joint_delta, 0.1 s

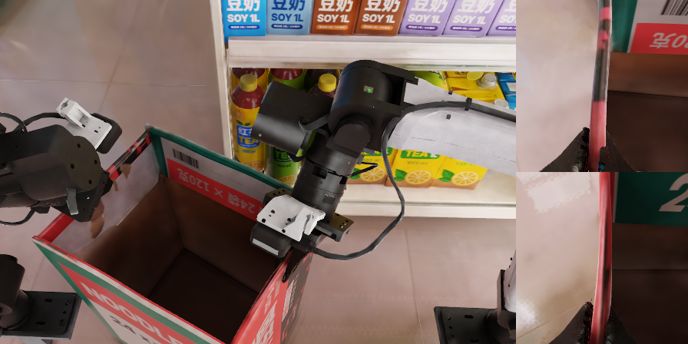R joints 76 104 109 -83 -41 -71, -21 -38 390, -60 32 -73, 48 88 -2, 9. L joints -87 63 75 -82 -32 -55, 103 221 389, 55 -26 -79, -44 -90 -1, 8. Camera -267 -15 925, 60 2 -80, 4 -100 0

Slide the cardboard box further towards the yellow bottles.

R521481502552512591491 L554486518535541610492
